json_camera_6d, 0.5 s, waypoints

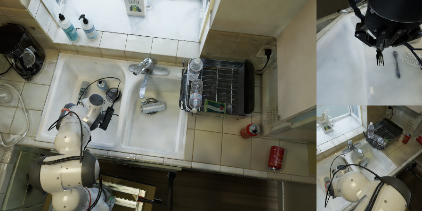R -414 108 1403, -34 40 85, 27 -82 50, 11. Camera 1289, 0 -29 -96
{"arm": {"position": [-0.414, 0.108, 1.403], "rotation": [-0.900, -0.400, -0.175, 0.270, -0.825, 0.497], "gripper": 0.011}}

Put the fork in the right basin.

{"arm": {"position": [-0.269, 0.062, 1.287], "rotation": [-0.551, -0.835, 0.008, 0.813, -0.534, 0.232], "gripper": 0.000}}
